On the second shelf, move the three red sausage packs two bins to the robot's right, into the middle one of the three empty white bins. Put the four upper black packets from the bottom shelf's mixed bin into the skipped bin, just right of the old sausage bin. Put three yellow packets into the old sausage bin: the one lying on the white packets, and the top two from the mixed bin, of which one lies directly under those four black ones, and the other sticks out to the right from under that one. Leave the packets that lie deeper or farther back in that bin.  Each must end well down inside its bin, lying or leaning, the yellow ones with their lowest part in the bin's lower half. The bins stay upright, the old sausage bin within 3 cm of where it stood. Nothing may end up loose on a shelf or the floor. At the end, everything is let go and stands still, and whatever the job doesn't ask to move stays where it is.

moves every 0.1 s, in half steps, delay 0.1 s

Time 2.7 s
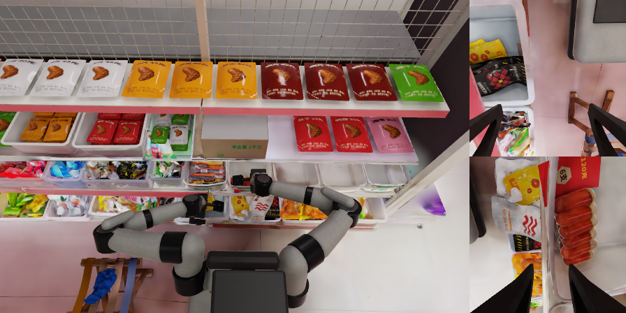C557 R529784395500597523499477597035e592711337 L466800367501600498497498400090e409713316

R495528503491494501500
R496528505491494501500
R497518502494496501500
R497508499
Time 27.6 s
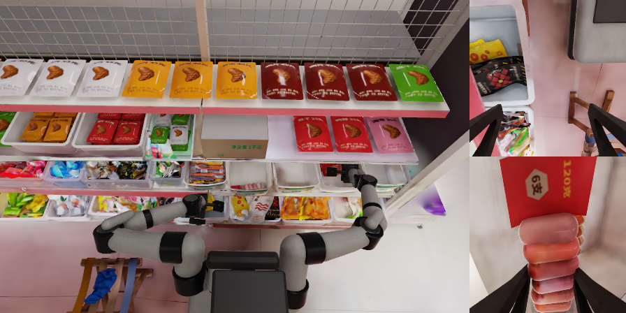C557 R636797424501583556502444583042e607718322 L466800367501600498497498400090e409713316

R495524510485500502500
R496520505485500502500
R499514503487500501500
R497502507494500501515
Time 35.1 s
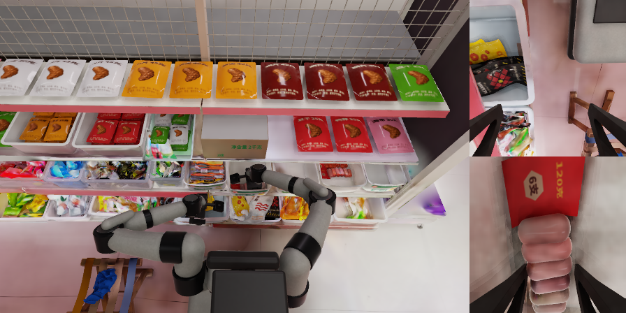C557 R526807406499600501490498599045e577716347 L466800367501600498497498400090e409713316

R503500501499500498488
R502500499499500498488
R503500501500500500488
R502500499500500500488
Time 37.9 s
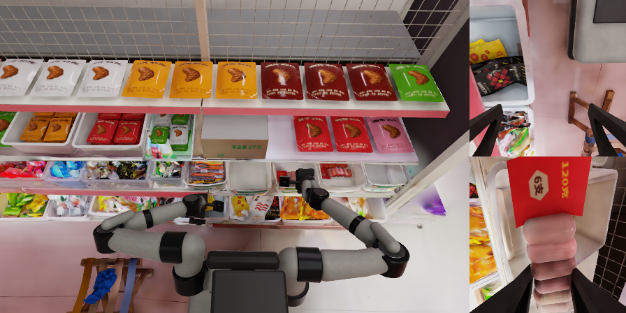C557 R579770402496574567501433574037e608694297 L466800367501600498497498400090e409713316

R650498512514506501500
R646502515514504501500
R633514516510502501500
R622524520509502499500
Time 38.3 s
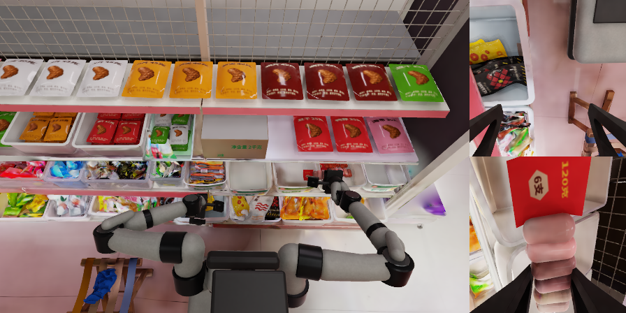C557 R608772404497568573504427568037e609695293 L466800367501600498497498400090e409713316

R597540530503502498500
R574556537498500497500
R547554547491498496500
R534548549486498497500
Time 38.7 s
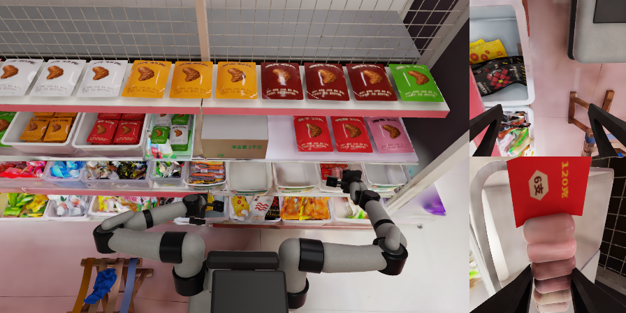C557 R630780409500568573504427568037e610701302 L466800367501600498497498400090e409713316

R525534553485498498500
R518522557486500499500
R508528556488500500500
R500536554493500500500
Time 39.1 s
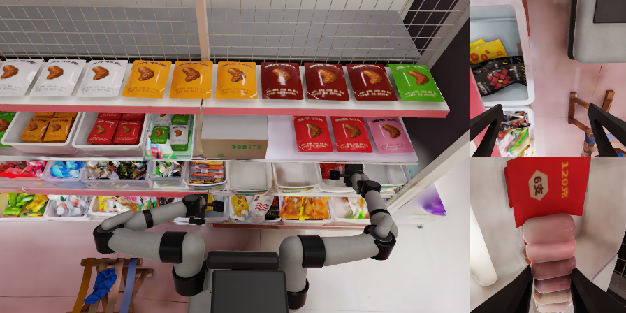C557 R636787419502576566502434575037e609710313 L466800367501600498497498400090e409713316

R492548545489500502500
R488550538488502503500
R489538532488504503500
R492530526488504503500
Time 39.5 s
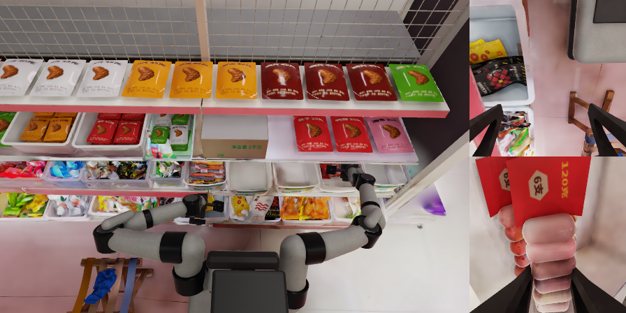C557 R636796427503581559504441581037e606718323 L466800367501600498497498400090e409713316

R498512515494502501514
R498500508500500500515
R498496504502500499510
R499494503
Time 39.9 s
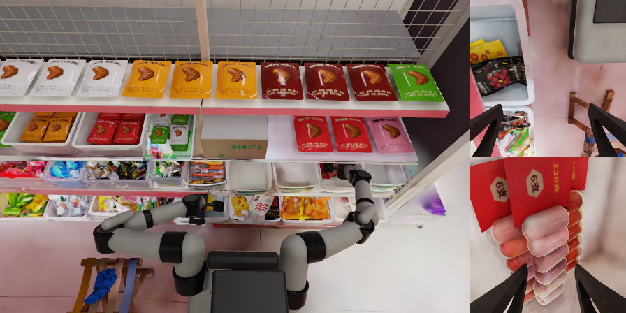C557 R635799429503583555505445583049e604722328 L466800367501600498497498400090e409713316

R501494502
R501496502
R499496503
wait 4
R500482488505498501500 L496510505503512501500
R497468476510496501500 L492522510505526501500
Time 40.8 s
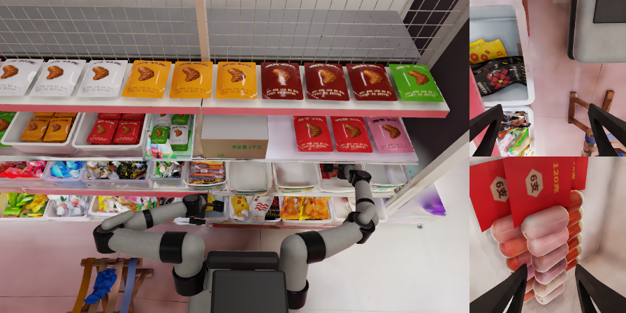C557 R635799429503583556505444583050e604721326 L467800367501600498495498400090e409713316

R504456465513496499500 L486532511507538503500
R508450463512498497500 L479536515509542507500
R504450460513498499500 L479538515509546507500e507490503
R500452461517498501500 L482538516507546508500e508490505
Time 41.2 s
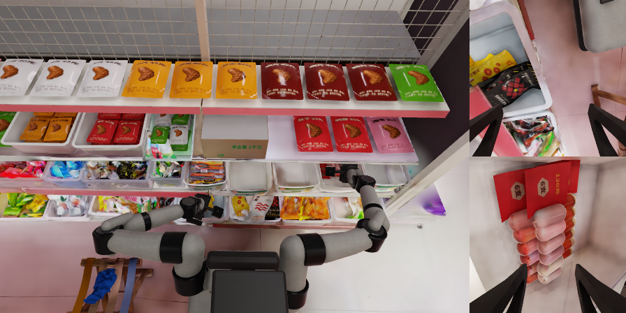C557 R634791423501578562501438578050e608713318 L465807370500600503468503405090e409713315

R502460457522498501500 L483532526511546507500
R503466454523498500500 L490528530512550504500
R501460448520498502496 L488536519508548505500
R499448444519498505500 L485538521507546508500
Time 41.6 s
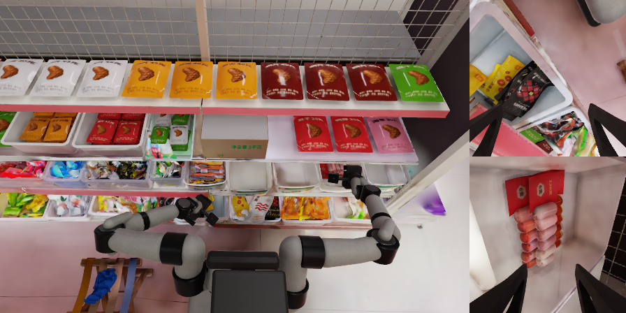C557 R632783414499568573500427568049e610706307 L461813374498599511437507422090e410712316

R507434430509500504504 L491538520507548508500
R512434416497500502506 L491538517506550506500
R523448414483502499508 L488538519506548506495
R532468418472504496505 L487538522504548507495
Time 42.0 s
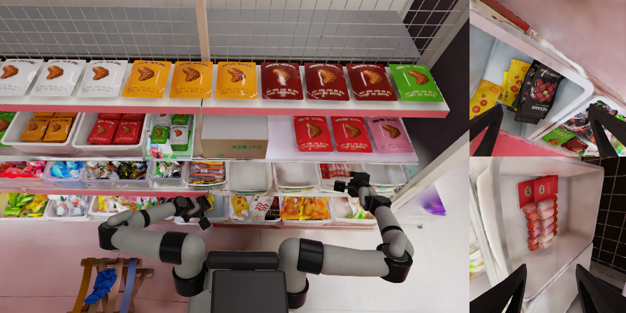C557 R633772400497566575501425566052e610697294 L458820379497599517414506449088e412715319

R526488431472504496507 L491536524504548507500
R520496444475504497505 L493532527504548507500
R507502470486502499500 L493528527503544505500
R499500491 L494526525503538505500
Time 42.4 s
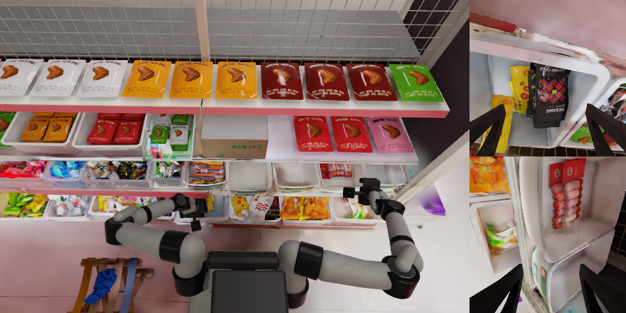C557 R639769387502578562501437578059e608691285 L455828384498598520402502481084e414718324

R496502498 L499514514502520503500
R495504499 L505504504500506500500
R495504499
R495502499
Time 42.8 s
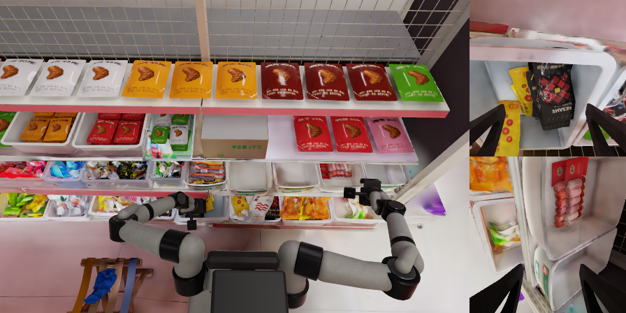C557 R639769386502579562502438579059e608691285 L454830386498598521400499493084e415720327

hold
L504500502
hold
hold
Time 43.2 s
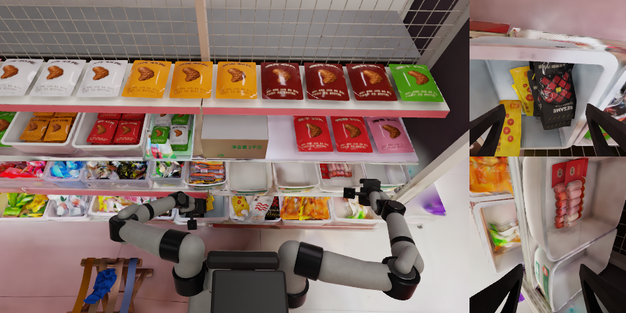C557 R639769386502579562502438579059e608691284 L455830386498598522400500493084e415721327

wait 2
L495520503
L490540503501500497500
L484564508501498495500
L480578510501494495500
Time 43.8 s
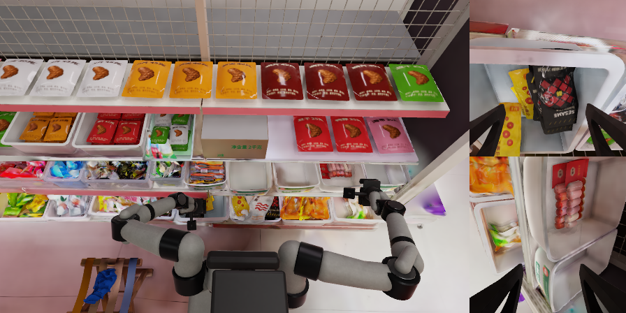C557 R639769386502579562502438579059e608691284 L454835387500598522400502494084e416724328

L480574514500492496500
L488564512498490492500
L491548512499492494500
L492540510500494496500
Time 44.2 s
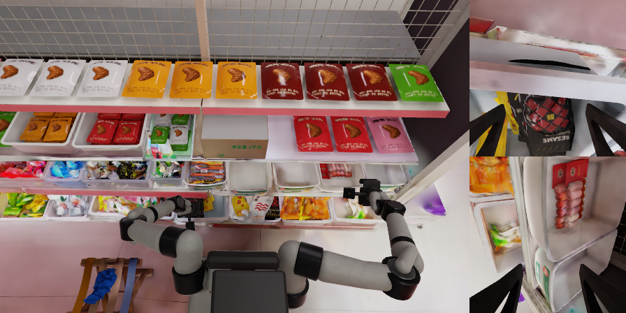C557 R639769386502579562502438579059e608691284 L450849390503597522401506488084e419734331

L499534510500496496500
L502530511
L500530504499498498500
L498530501499496498500
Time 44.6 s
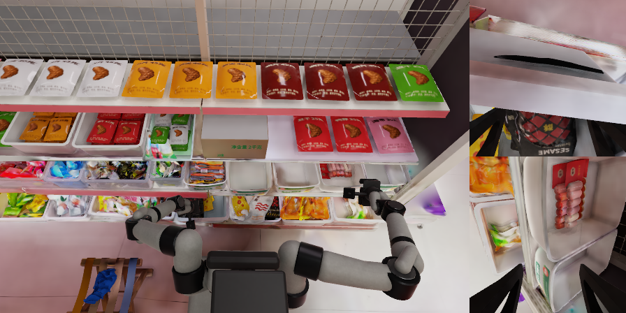C557 R639769386502579562502438579059e608691284 L450854395505597523401509485084e421739333

L496522493
L500500500500500500500
L500500500
hold
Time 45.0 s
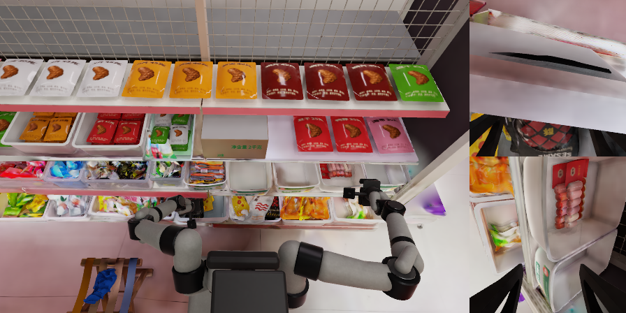C557 R639769386502579562502438579059e608691284 L451855396506597524402510485084e423741333

hold
L496502498
L495502499499504503500
L496504500499508505500
L496504505500510507500
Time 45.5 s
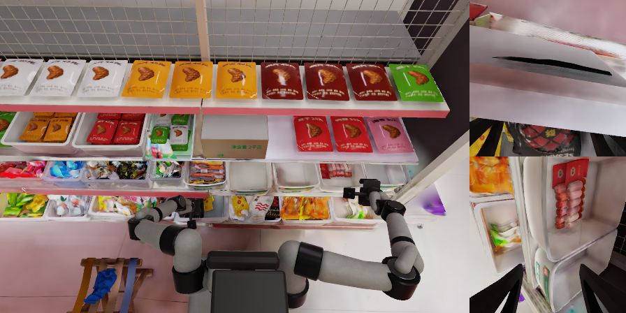C557 R639769386502579562502438579059e608691284 L450855395506597524401509487084e423741334

L498502504501510506500
L497506502500506504495
L496510500500502500495
L495506499
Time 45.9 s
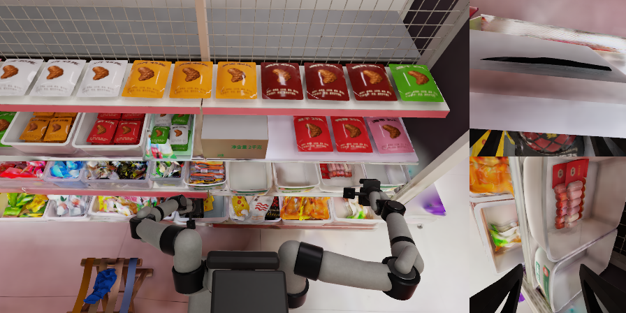C557 R639769386502579562502438579059e608691284 L450856396504597524401506492081e424741334

L494502501
L496502500501500502495
L496502500501500502495
L496500500498500501490
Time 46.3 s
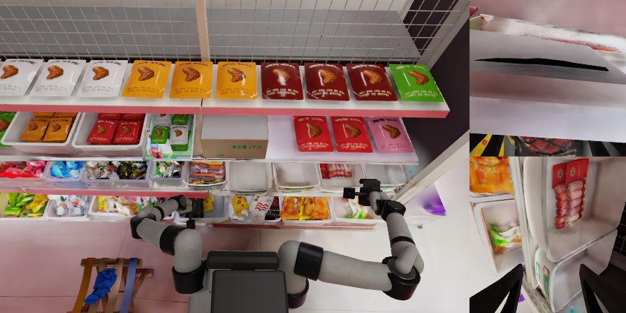C557 R639769386502579562502438579059e608691284 L450856396504597524401507492076e424742335

L498500501500500500490
L496500500501500502490
L498500501500500500490
L499500503500500500490
